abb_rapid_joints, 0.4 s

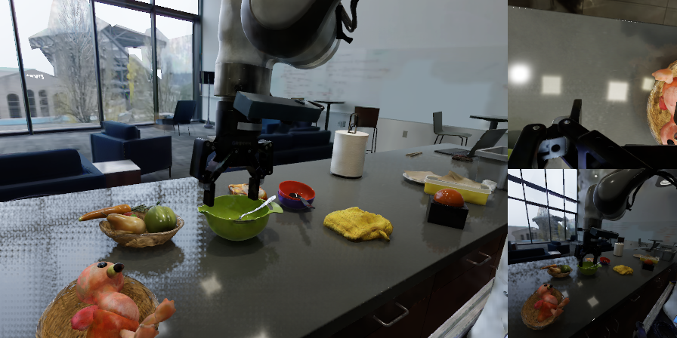R joints 11 -12 29 -138 15 129 26, 348 324 242, -5 10 -99, -4 99 10, 87. Camera -48 588 439, 76 -59 -28, -60 -80 5
MoveAbsJ [11.1,-12.2,28.8,-138.3,15.3,129.1,26.4], vmax, fine, tool0;
g_MoveTo 87.3;

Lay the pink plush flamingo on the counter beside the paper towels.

MoveAbsJ [12.5,3.5,33.0,-125.4,2.5,130.5,36.1], vmax, fine, tool0;
